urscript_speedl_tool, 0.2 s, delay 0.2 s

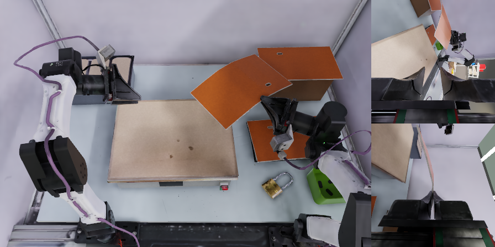R 220 660 497, -92 0 39, 0 -100 0, 3. L -159 643 503, 91 32 25, 40 -83 -40, 42. Camera 937, -1 84 54, 100 2 0

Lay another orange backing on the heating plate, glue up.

speedl(in_tool([0.076, 0.016, 0.049, -0.01, 0.24, -0.02]), a=5) # right
rq_move(255) # right
speedl(in_tool([0.009, 0.005, 0.042, -0.18, -0.05, -0.23]), a=5) # left
rq_move(131) # left
